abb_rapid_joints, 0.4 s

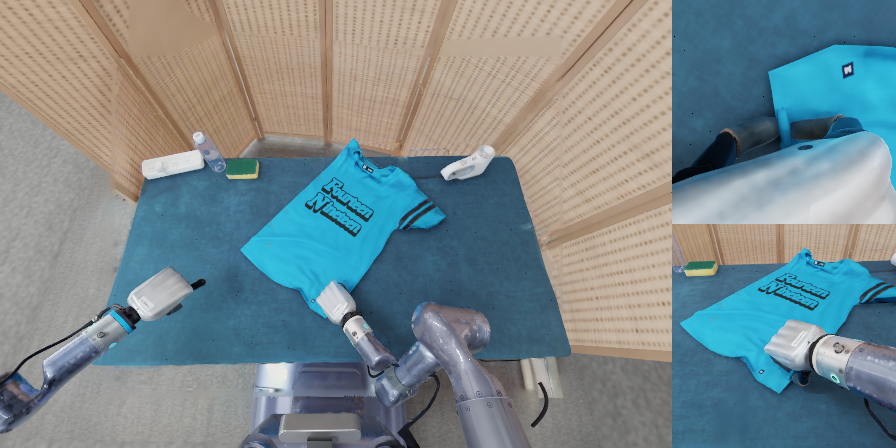R joints 81 -109 -13 -99 -23 79 -58, 296 -20 15, -1 -2 -100, 79 61 -2, 7, tips 15 97 116, 1 107 146, -5 80 82, -21 79 76, -36 78 70. L joints -29 -49 11 -92 108 66 13, 301 358 158, 5 -3 -100, 78 -62 6, 55, tips -9 83 135, 3 133 153, 12 75 84, 26 81 77, 40 82 66. Camera 227 -18 859, 37 0 -93, 2 -100 1
T_ROB_R: MoveAbsJ [81.1,-109.0,-12.8,-98.6,-23.4,78.5,-57.7], vmax, fine, tool0;
T_ROB_R: g_MoveTo 7.2;
T_ROB_R: Set_thumb [14.7,97.0,116.0];
T_ROB_R: Set_index [1.4,106.8,145.9];
T_ROB_R: Set_middle [-5.5,79.8,82.2];
T_ROB_R: Set_ring [-21.3,78.5,76.1];
T_ROB_R: Set_little [-35.9,78.3,70.3];
T_ROB_L: MoveAbsJ [-28.6,-49.0,10.7,-92.3,107.6,65.9,13.0], vmax, fine, tool0;
T_ROB_L: g_MoveTo 54.9;
T_ROB_L: Set_thumb [-9.0,83.1,134.9];
T_ROB_L: Set_index [2.9,132.6,153.3];
T_ROB_L: Set_middle [11.9,74.7,83.8];
T_ROB_L: Set_ring [25.8,81.2,76.7];
T_ROB_L: Set_little [40.4,82.3,66.2];

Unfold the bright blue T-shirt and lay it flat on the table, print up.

T_ROB_R: MoveAbsJ [87.5,-117.4,5.0,-89.0,-2.4,80.8,-65.8], vmax, fine, tool0;
T_ROB_R: g_MoveTo 0.0;
T_ROB_R: Set_thumb [14.7,96.9,116.2];
T_ROB_R: Set_middle [-5.4,79.8,82.2];
T_ROB_L: g_MoveTo 60.2;
T_ROB_L: Set_thumb [-9.1,83.7,134.4];
